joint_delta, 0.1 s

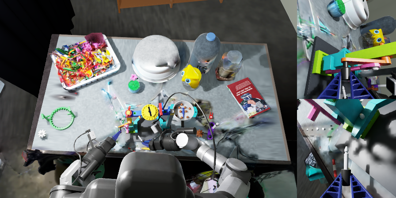R joints -39 -39 63 -75 -109 31 -125, 336 4 57, 15 79 -60, 63 -54 -56, 15. L joints 11 35 -27 -101 -13 -4 -10, 365 141 129, 83 -45 -32, 6 -50 87, 16. Camera 39 -12 1326, 40 0 -91, 5 -100 2

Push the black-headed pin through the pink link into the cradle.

R533525484503474463524485 L500500500500500500500491
